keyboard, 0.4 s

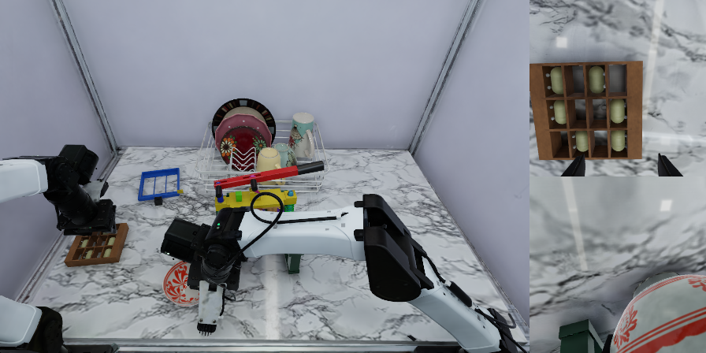R -111 606 346, -21 95 24, -98 -21 -1, 7. L -394 563 458, -3 97 26, 99 0 12, 54. Camera 652, 1 64 77, 100 -2 0

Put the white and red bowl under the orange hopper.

R> r2 x7
